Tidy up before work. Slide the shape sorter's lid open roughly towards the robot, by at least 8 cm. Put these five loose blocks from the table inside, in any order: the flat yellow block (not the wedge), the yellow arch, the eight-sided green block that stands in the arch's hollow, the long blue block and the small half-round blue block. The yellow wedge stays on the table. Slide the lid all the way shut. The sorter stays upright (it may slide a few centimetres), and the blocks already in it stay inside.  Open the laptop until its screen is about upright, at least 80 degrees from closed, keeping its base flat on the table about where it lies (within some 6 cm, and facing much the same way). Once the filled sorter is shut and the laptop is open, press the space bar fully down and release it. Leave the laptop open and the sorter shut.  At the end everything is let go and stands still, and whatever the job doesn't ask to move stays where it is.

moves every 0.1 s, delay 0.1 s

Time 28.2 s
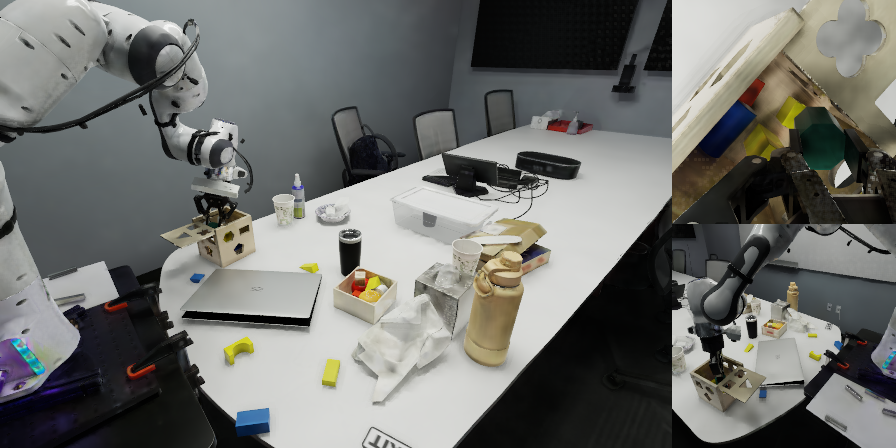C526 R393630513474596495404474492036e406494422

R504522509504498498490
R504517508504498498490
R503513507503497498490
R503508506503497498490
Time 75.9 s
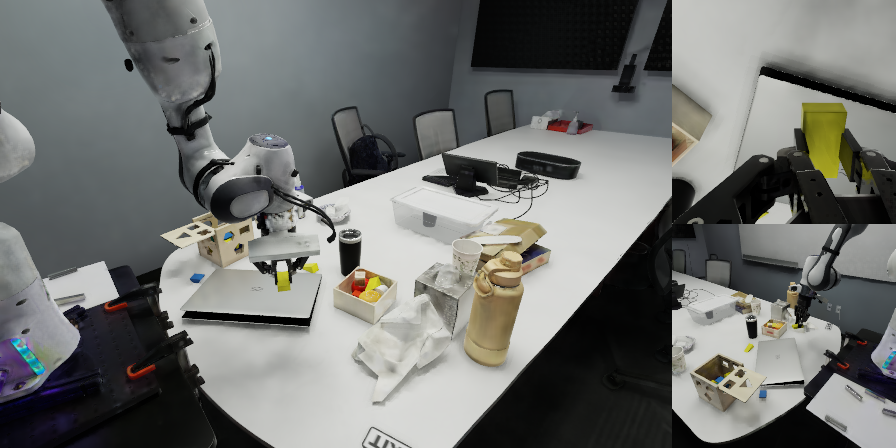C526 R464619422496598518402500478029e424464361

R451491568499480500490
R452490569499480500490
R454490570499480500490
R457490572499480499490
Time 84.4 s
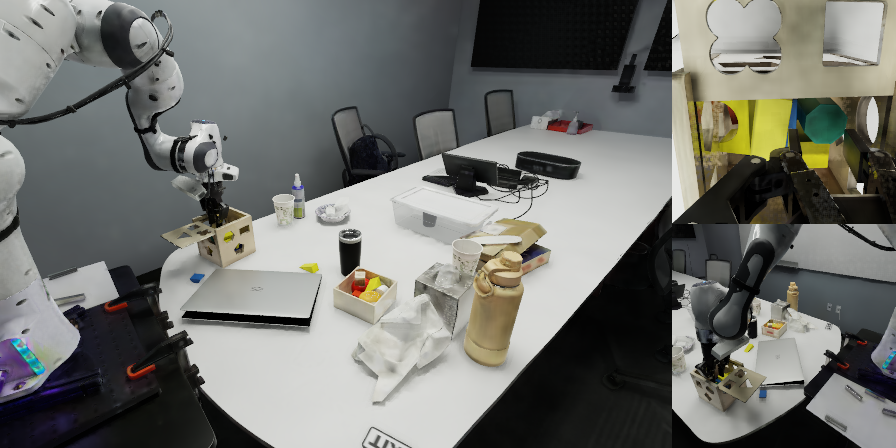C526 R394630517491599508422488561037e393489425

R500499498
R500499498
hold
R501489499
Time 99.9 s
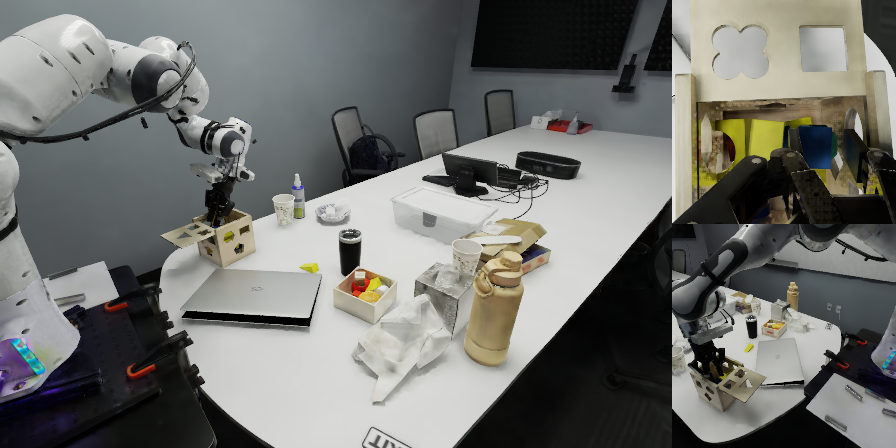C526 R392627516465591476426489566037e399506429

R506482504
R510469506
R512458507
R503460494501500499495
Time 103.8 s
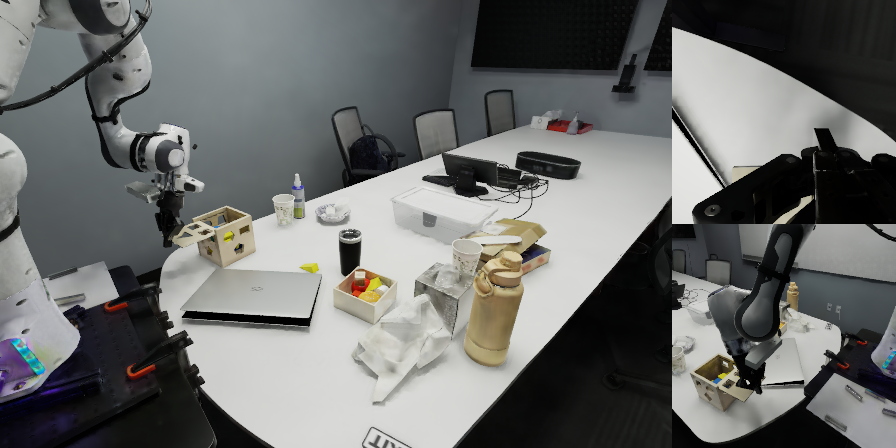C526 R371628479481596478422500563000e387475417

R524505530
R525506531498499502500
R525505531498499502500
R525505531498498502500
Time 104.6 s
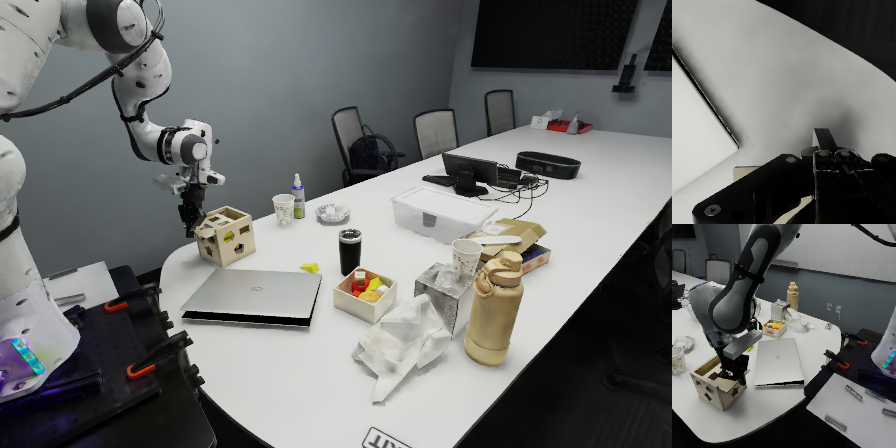C526 R382628493482596477423500564000e390482421

R513503517499498502500
R514501517499498502500
R514500516499498502500
R513499516498498502500
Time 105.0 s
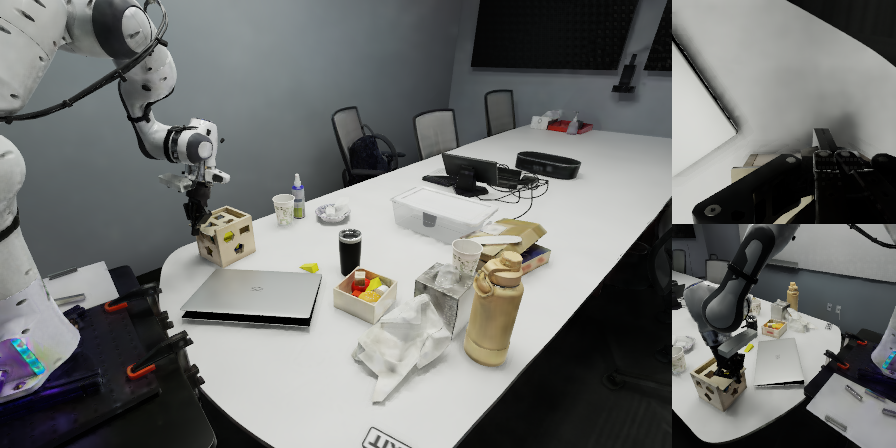C526 R385628497481596478423500564000e391485423

R511500512498498502500
R508501509499498502500
R506502506499498502500
R505502504499498502500
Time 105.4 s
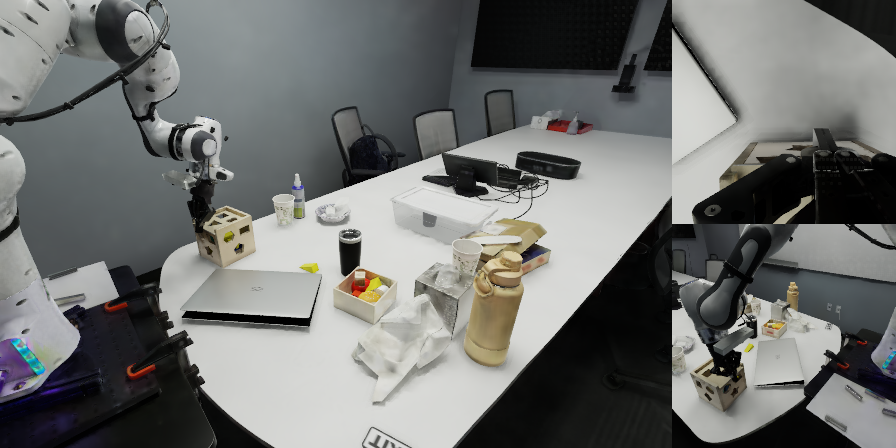C526 R386627499481596477423500564000e392486423

R504502504499498502500
R505502504499498502500
R504502503
R503502502
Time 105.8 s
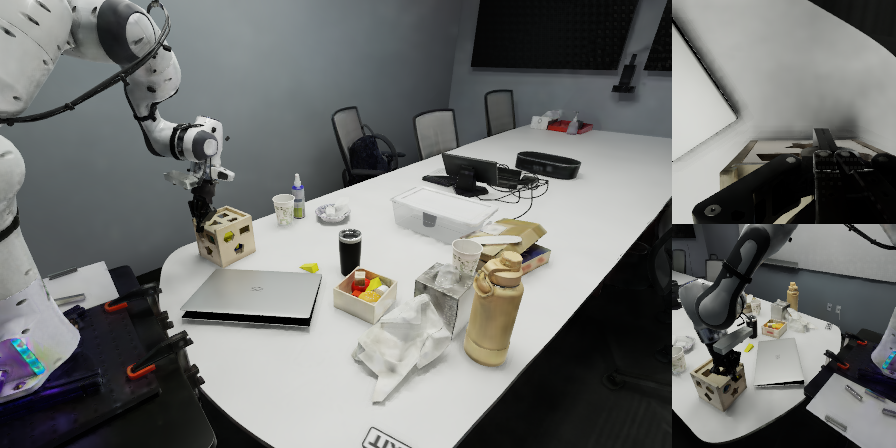C526 R387627500481595477422500563000e392487424

R501501501
hold
R498500502
R498499501
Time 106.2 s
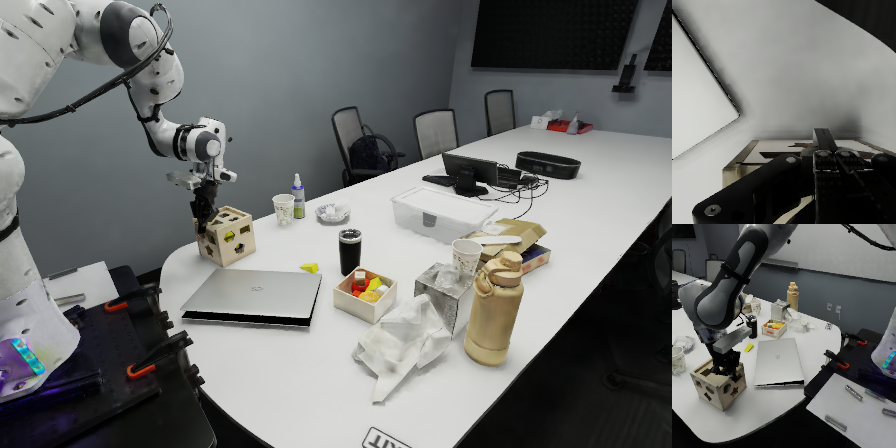C526 R388628500480595476422500562000e393488424

R498499501
R498499501
R498499501
R498499501
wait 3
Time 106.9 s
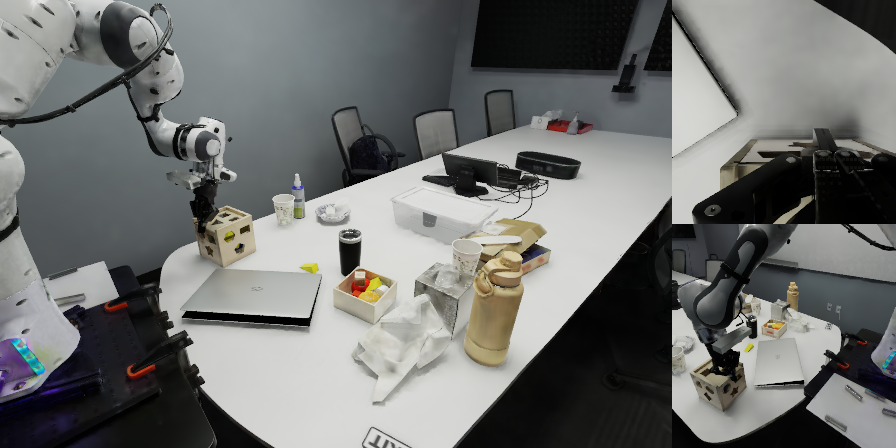C526 R388627500480595476422500562000e393488424

hold
R498489498
R497478496
R503466487500502500500
R509457476500503501500
R524459456501507502500
R535464439502510503500
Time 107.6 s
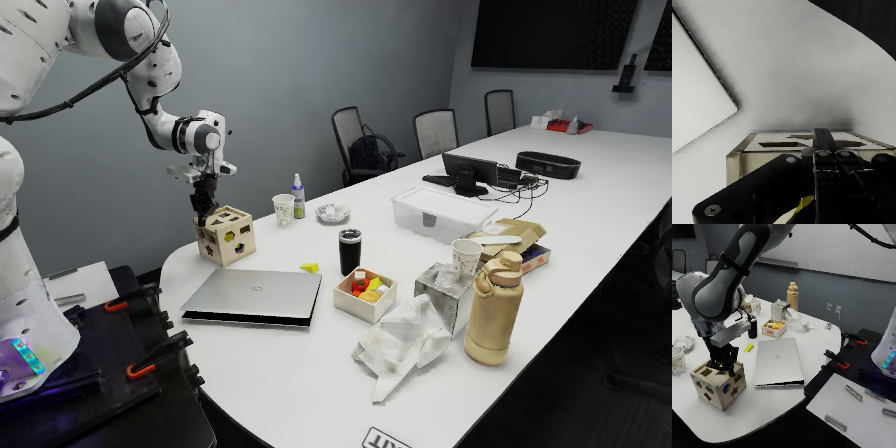C526 R389621501480595478423498564000e393483421

R545472427505515503514
R549479422508519503510
R547484420511524503526
R545486421514529503518
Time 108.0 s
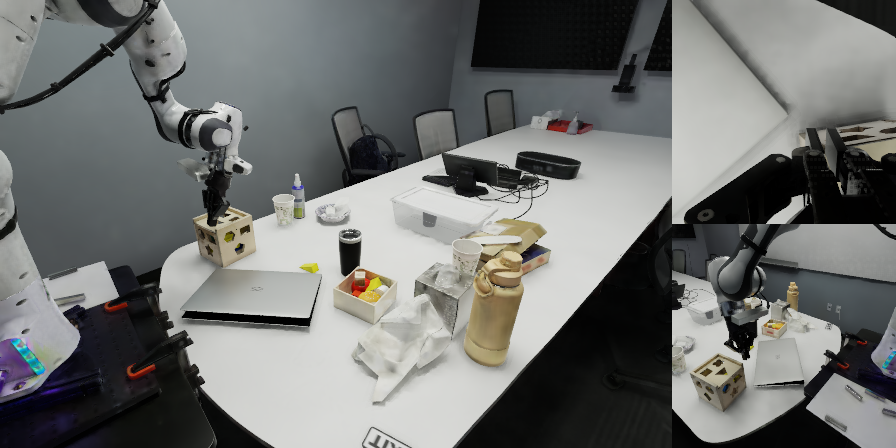C526 R404615486473595488435491575012e399472409

R540488425515532502537
R537489428516533501528
R535494432515532500537
R534499435513530500528
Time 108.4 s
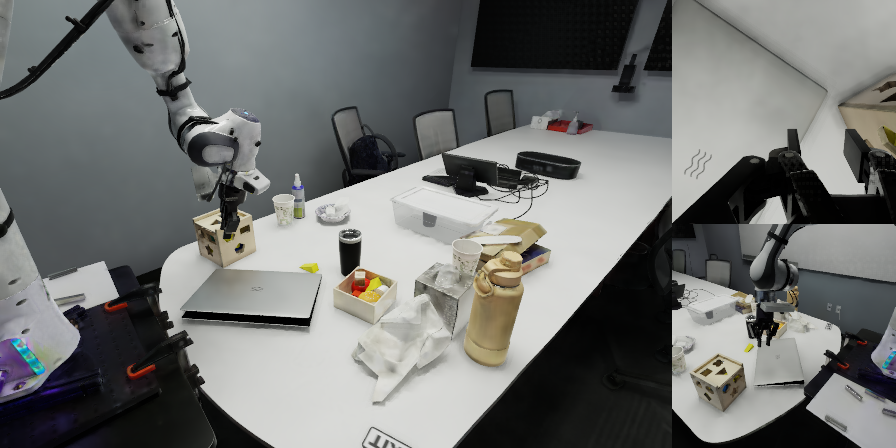C526 R420613469468594515464474590043e405463394

R534507437511527499533
R534513440510525499524
R535524442509521499522
R536534444508518500514
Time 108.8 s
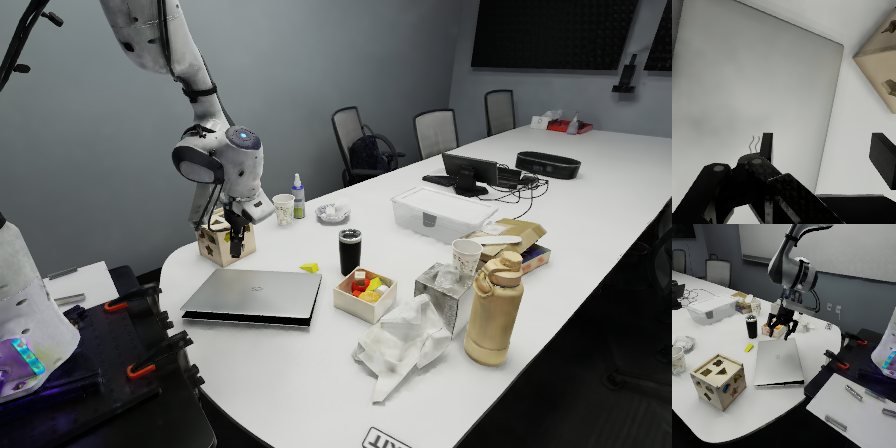C526 R432615452475590537492460591077e412461383

R535547447505513500506
R534557451503510500500
R531558460502507500500
R529557467502505500500
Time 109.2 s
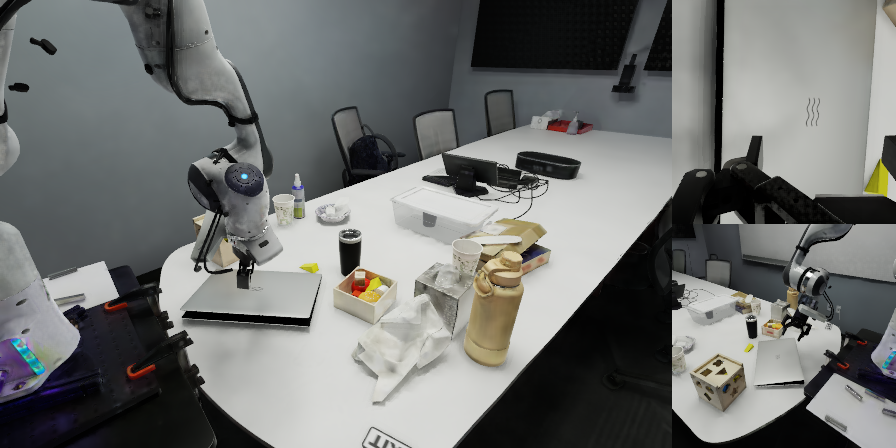C526 R443626436482587546506454589087e425468375

R523546475501503500500
R517536481500503499500
R509522489
R504511494
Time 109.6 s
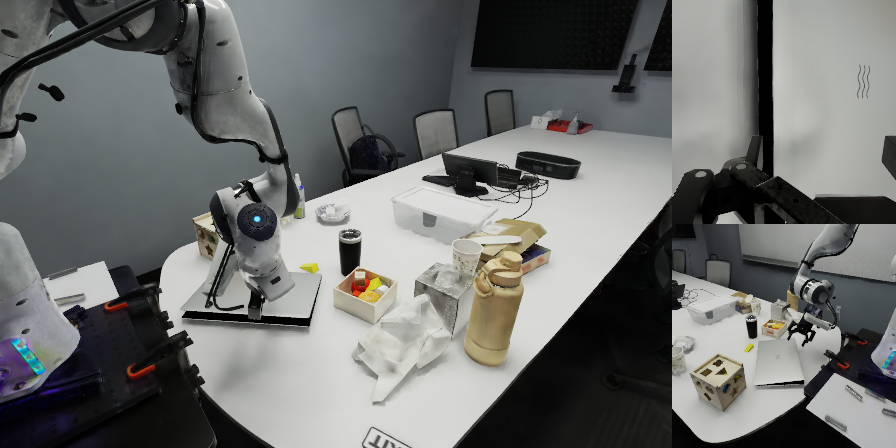C526 R450639429483585549510452587087e436479370

R501505496
R500502495
R499502495
R498502494
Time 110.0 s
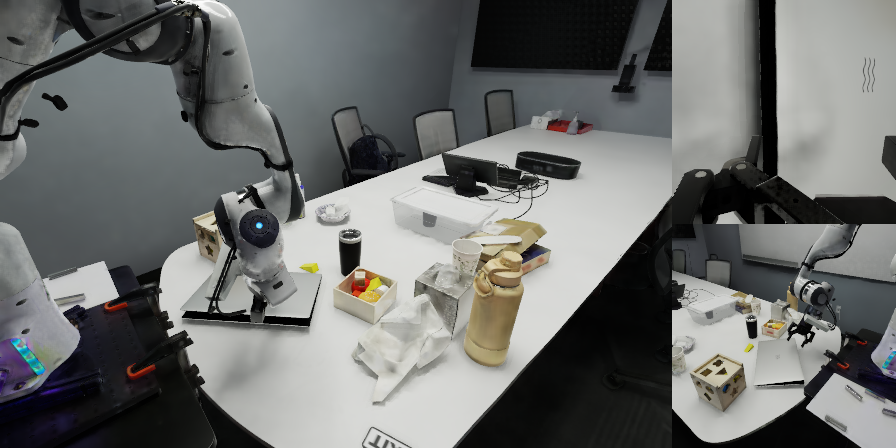C526 R451640429484585550510451587087e438481370

R497502495
R497502496
R497501497
R497501497
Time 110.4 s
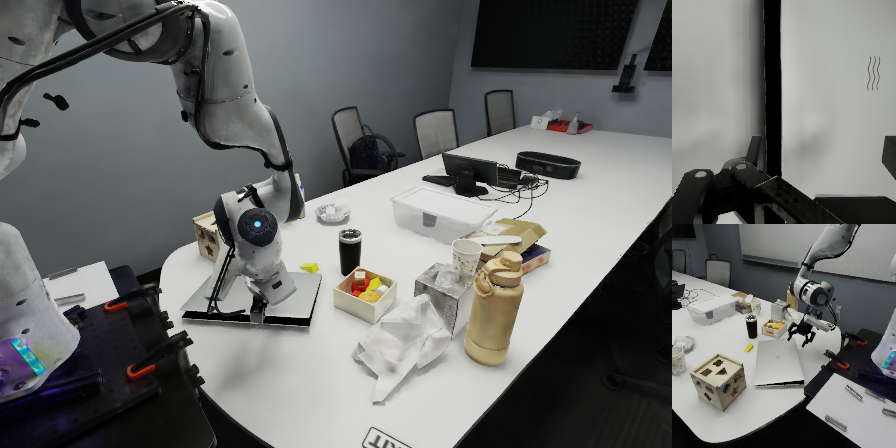C526 R451641428485586549510452587087e437481370

R498501497
R498500497
R499500498
hold
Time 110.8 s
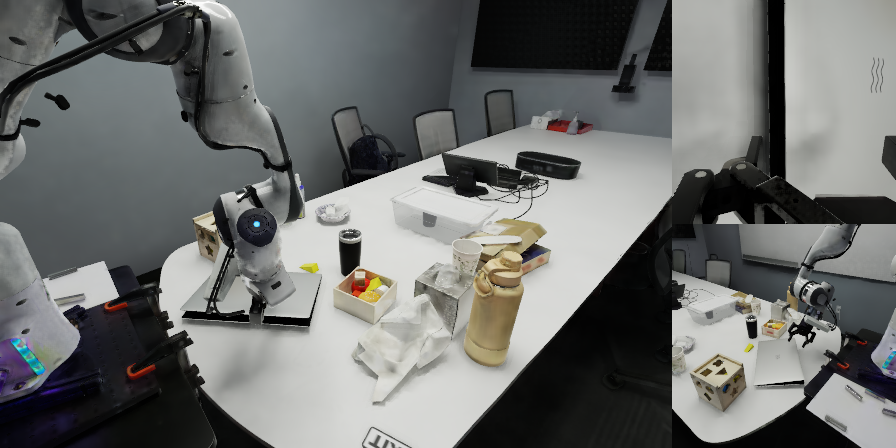C526 R451641428485586548510453588087e437481371

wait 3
R500506505
R501513509
R502520512
R504525514
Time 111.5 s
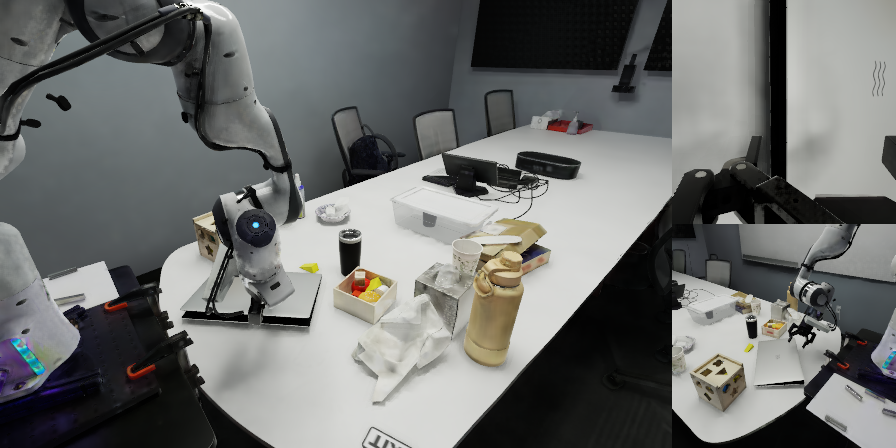C526 R450642428484586548509453588087e438482371

R506521511
R507516507
R508510504
R508506503
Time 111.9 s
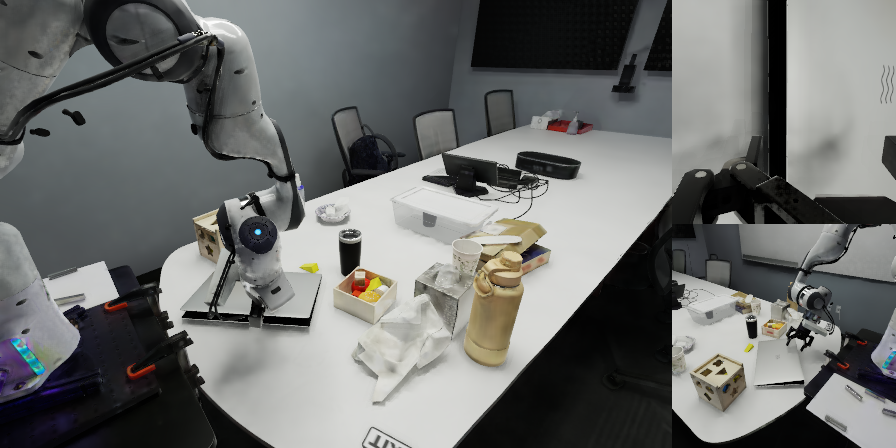C526 R449646430483586548509453588087e440486373

R508504503
R506504503
R503503502
R501502501
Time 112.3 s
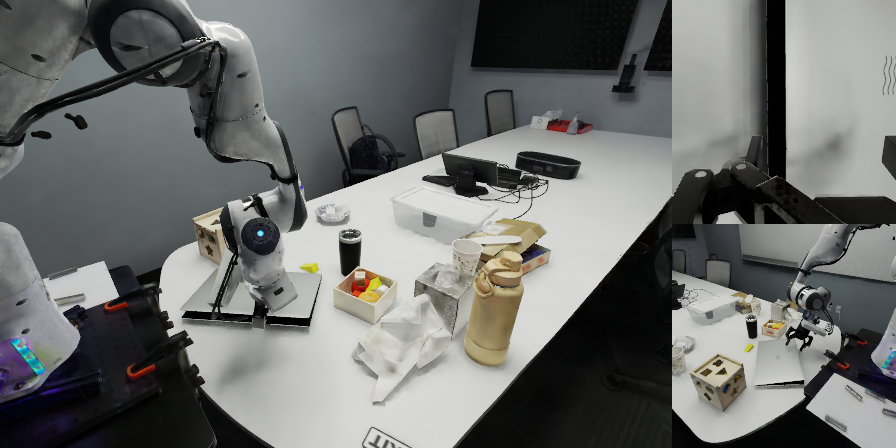C526 R451647431484586548509453588087e441487373

hold
hold
hold
hold
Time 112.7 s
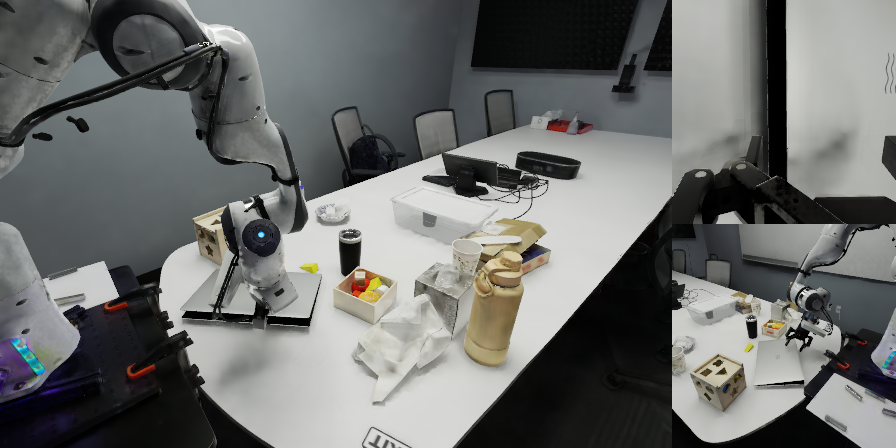C526 R451648431484586548510453588087e441488373

R500499504
R500499508
R501499512
R501499515
R501500515
R501500515
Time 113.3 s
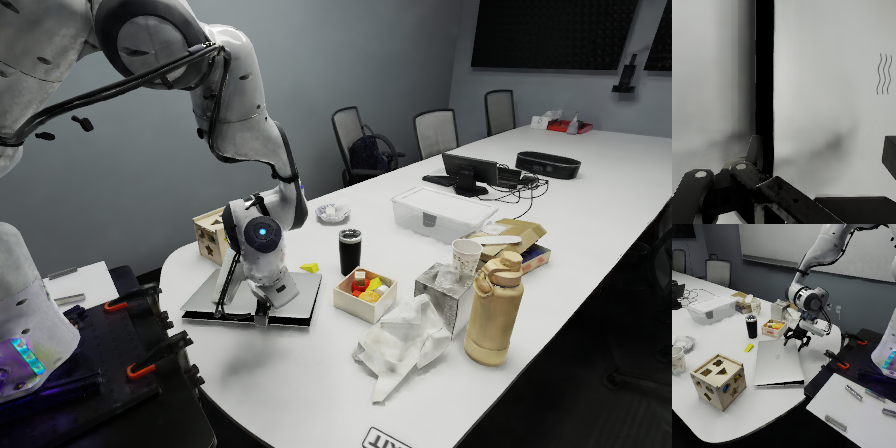C526 R452648434485586548508452588087e441488375

R500496512
R500491510
R500486512
R500481513
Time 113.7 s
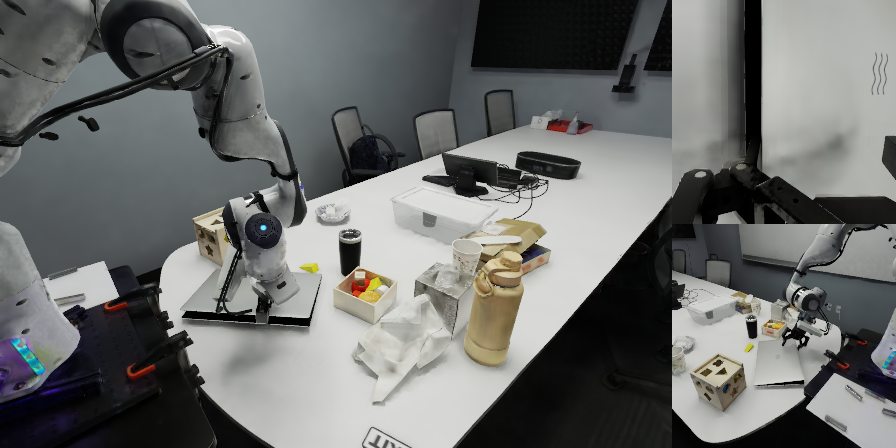C526 R452648436485587547508454588087e440488377

R500476514
R500472515
R500467516
R500464517
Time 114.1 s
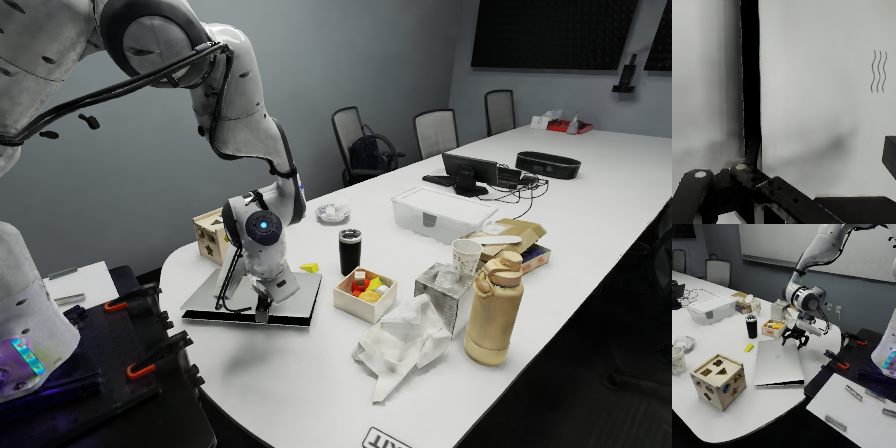C526 R452647436485587546510455589087e440487377

R500458520503499501500
R500453522503499501500
R500449525503499501500
R499446527503499501500
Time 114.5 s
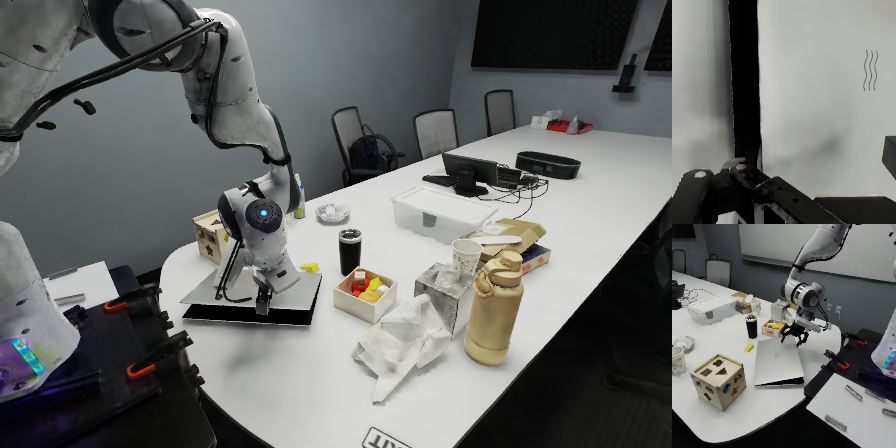C526 R453642437486588545510456589087e436483378

R498443532502500500500
R498441536501500499500
R497441541499501498500
R496442545498501498500
